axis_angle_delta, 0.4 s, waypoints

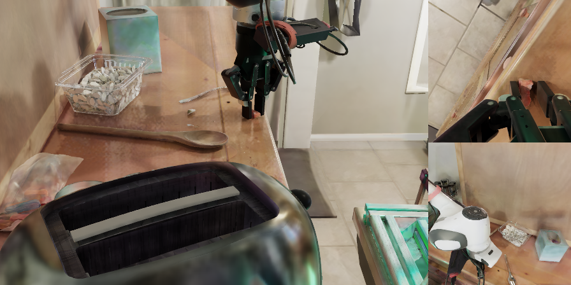R 274 -397 305, 0 1 -100, 80 60 1, 25. Camera 323 518 702, 2 -89 -45, -100 -3 0

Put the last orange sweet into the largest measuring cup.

position: 0.1 -0.4 0.2; rotation: -0.99 0.11 -0.06 0.8; gripper: 0.0
